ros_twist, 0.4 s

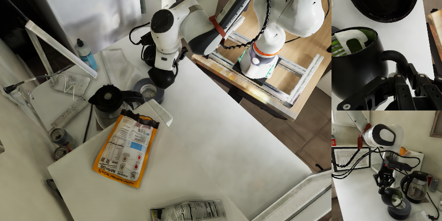R 319 -261 182, -34 -8 -94, -87 40 28, 13. Camera 812 92 922, -35 -29 -89, -64 77 0

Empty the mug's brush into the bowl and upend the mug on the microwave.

twist: {linear: {x: -0.103, y: -0.103, z: 0.007}, angular: {x: 0.41, y: 0.07, z: -0.19}}
gripper: {position: 0.000}
